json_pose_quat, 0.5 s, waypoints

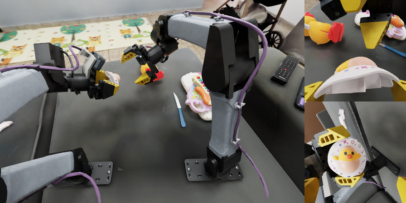R 310 64 192, -38 84 -40, -24 -50 -83, 85. L 275 134 174, 42 -80 -43, -83 -53 18, 69. Camera -63 6 529, 57 -4 -82, -3 -100 3
{"right": {"position": [0.310, 0.064, 0.192], "rotation": [0.500, -0.835, 0.006, 0.228], "gripper": 0.085}, "left": {"position": [0.275, 0.134, 0.174], "rotation": [0.320, 0.763, -0.362, 0.430], "gripper": 0.069}}

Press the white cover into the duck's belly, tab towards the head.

{"right": {"position": [0.305, 0.080, 0.197], "rotation": [0.534, -0.806, 0.019, 0.255], "gripper": 0.084}, "left": {"position": [0.276, 0.134, 0.174], "rotation": [0.325, 0.759, -0.361, 0.433], "gripper": 0.064}}
